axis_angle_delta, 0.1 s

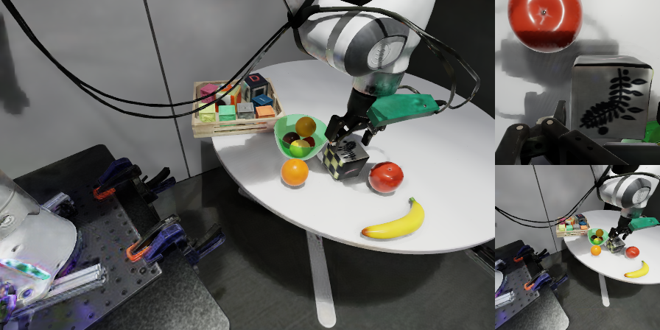R 661 -210 83, 1 0 -100, -91 42 -1, 88. Camera 155 -388 493, 47 53 -71, 75 -66 0

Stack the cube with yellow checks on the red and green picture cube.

position: 0.8 -0.4 -1.3; rotation: -0.49 -0.87 0.02 1.3
